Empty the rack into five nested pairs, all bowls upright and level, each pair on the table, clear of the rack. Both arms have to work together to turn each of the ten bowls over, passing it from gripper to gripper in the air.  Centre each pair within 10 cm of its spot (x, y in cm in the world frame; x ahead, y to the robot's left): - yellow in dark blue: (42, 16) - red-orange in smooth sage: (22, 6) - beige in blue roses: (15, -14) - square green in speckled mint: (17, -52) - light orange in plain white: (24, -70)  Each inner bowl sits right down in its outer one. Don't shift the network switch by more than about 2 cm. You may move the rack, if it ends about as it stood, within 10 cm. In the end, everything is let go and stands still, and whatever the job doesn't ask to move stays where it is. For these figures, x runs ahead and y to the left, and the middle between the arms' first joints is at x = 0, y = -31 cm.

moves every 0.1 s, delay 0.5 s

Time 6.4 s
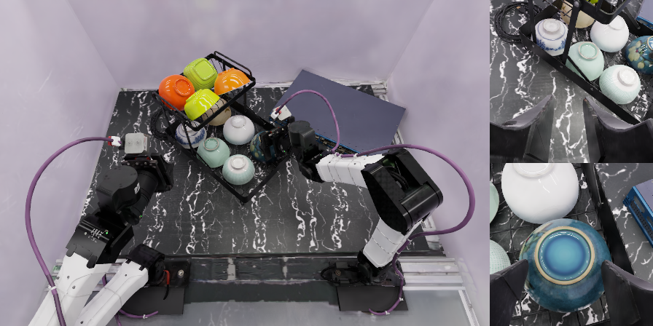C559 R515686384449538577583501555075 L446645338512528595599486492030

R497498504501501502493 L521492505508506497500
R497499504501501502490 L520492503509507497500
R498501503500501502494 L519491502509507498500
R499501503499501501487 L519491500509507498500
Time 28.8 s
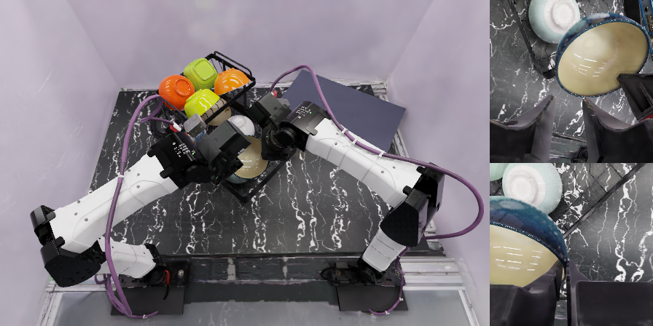C559 R513660350487587548599512505005 L486649336504577564579458545029

R503477502505499502496 L501502499
R503478502505499502496
R503483502504500502496
R503489500503500502496
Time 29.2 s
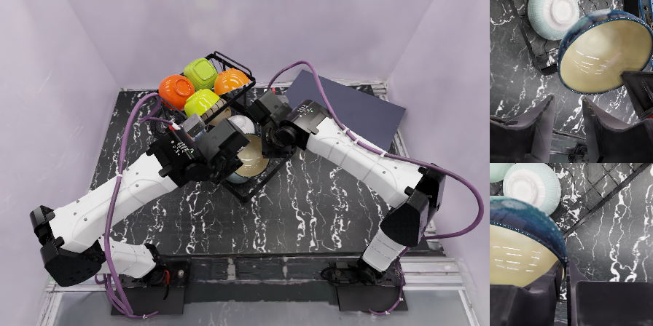C559 R513659351487586550599510508005 L487648335505578563577457547029

R502493500
R501497500
hold
R499503501
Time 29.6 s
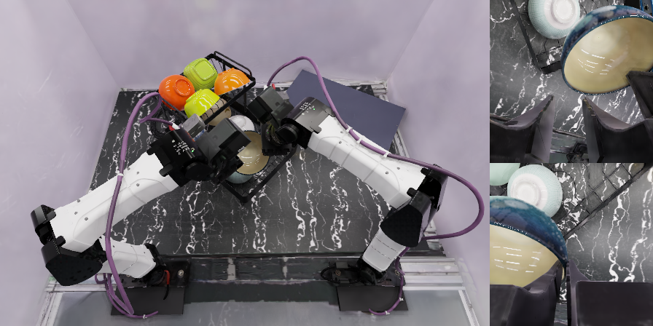C559 R513655352486584552599510509005 L487648335505578562577458548029

R499503501
R499503501
R499503501
R498503500
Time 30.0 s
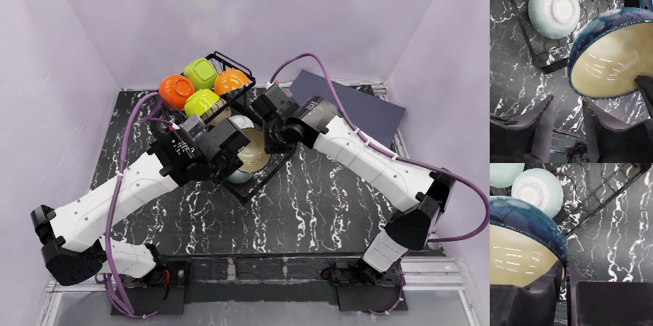C559 R514652351485583554599512510005 L487648335505578562577458548029

R498503500
R498503500
R499503501
R499503501
R499503501
R499503500
R500503500
R500503500
R500503500
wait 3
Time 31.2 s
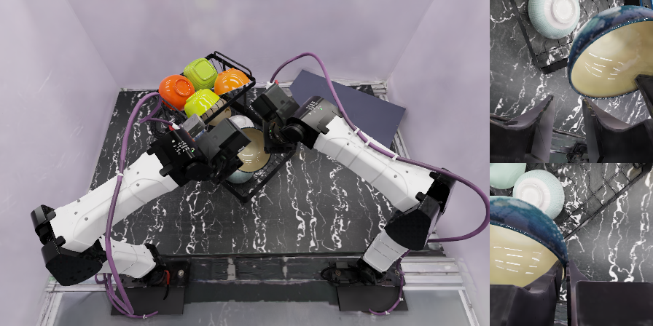C559 R514652351484583554599512510005 L487648335505578562577458548029

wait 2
L500505505500499501500
L500510511500498503500
L500515515500497504500
L500519518501497505500
L498517517501497504500
L498513516
L498508513502500501494
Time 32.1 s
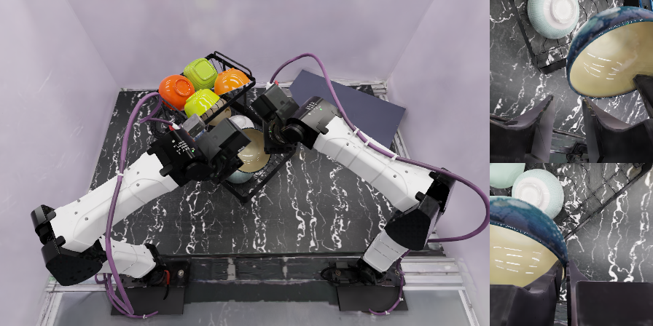C559 R514653351485583554599512510005 L487648335505578562577457548029

L498505510501500501494
L498503506
L499500504
L498500503
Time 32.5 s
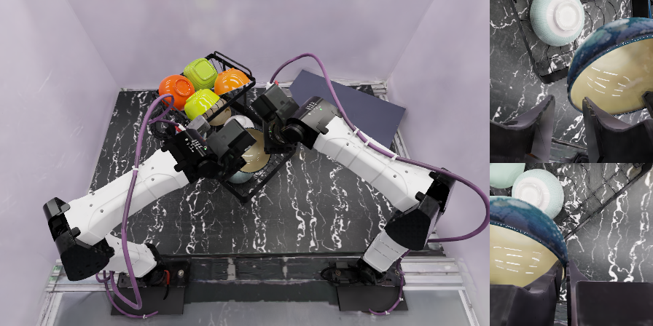C559 R514653351485583554599512510005 L488654339500579562577461550029

L498501503
L498500502500501501484
L498500502500501501484
L499500501500501501489
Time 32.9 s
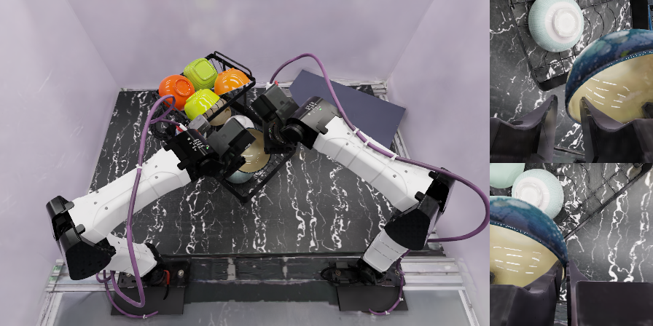C559 R514653351485583554599512510005 L488656341500578562576460551024

hold
hold
hold
L500500500500500499493
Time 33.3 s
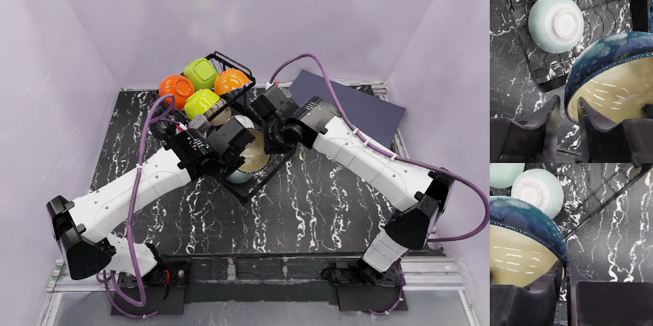C559 R514653351485583554599512510005 L487656342499578562577460550013

L500500500500500499493
L500500499500500499495
L500500500500499499495
L500500500500499499495
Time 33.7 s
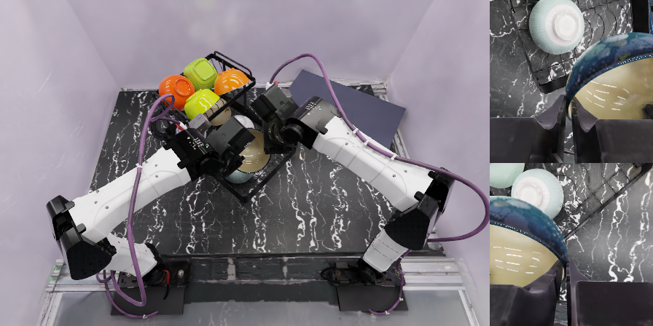C559 R514653351485583554599512510005 L487656342499578562577461550006

hold
hold
hold
hold
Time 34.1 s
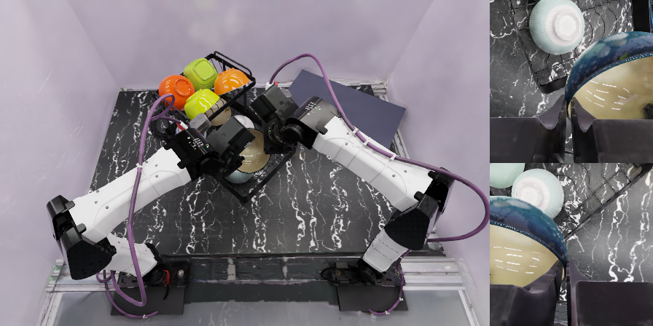C559 R514653351485583554599512510005 L487656342499578562578462549005

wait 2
R501499499499500500520
R501499499499500500520
R501499499499500500518 L500498500
R501500498 L502495500
R501500498 L503495500
R501500498 L503495500
R501500498 L502495500
R501500498 L503495500
R501500498 L502495500
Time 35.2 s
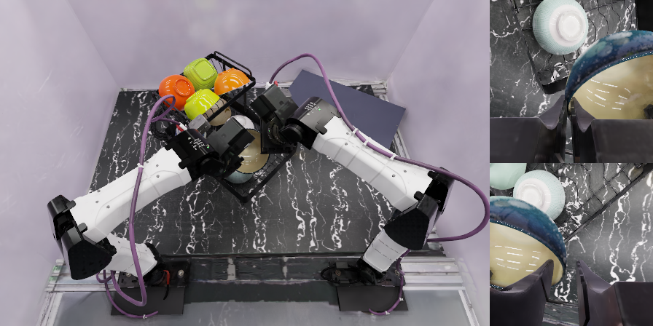C559 R513653352484583554599512510024 L486657342498579562578462550004

R502497497 L502496501
R502495496 L501498503
R504489492 L501500504
R505484489 L501502505
R508484489502499500500 L492505501499497498496
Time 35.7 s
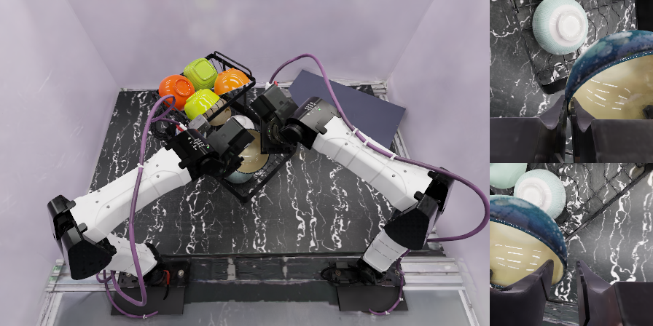C559 R513653351484583554599513510024 L486657342498579562578462550004

R510485489503497501500 L481508498497493497496
R514487490505496501500 L467513492494488496496
R518488491507495501500 L457516487492485495496
R517492493506494501500 L459515485491485496496
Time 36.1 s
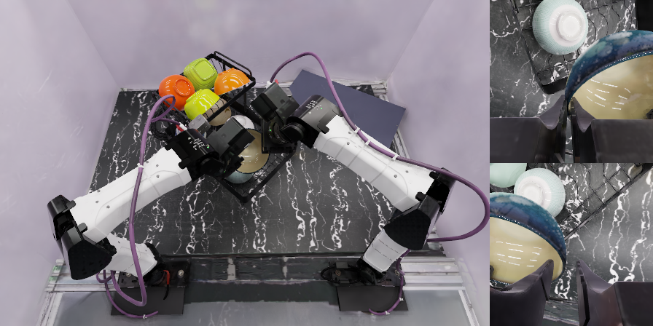C559 R514651351484583553599512510024 L486657342498579562578462550004

R516493496508493502506 L458518483490484496496
R516493499509492502506 L458521482489484496496
R518494501509493502505 L459523482488484497496
R520492503510492503500 L457523482487483497496
